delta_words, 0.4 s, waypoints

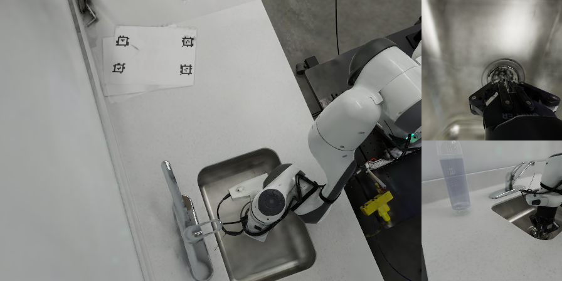R 156 1347 141, 1 100 0, 93 -1 37, 13. Camera 1193, 0 96 29, 100 0 0

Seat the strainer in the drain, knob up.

R right 1 down 11 near 3 tipleft 1 open 16
